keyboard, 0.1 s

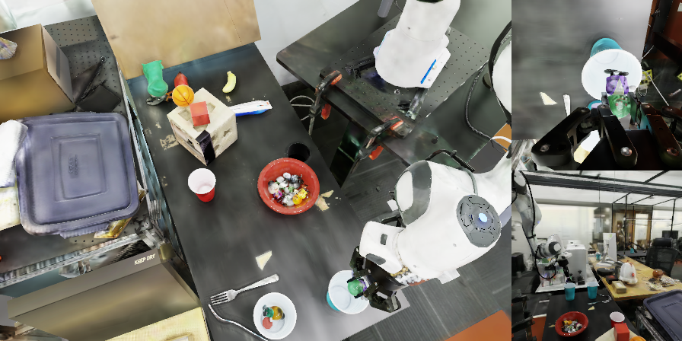R 218 770 118, -25 96 -11, 36 -1 -93, 29. Camera 945, 0 89 46, 100 0 0

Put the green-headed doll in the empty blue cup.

> a1 f10 x29
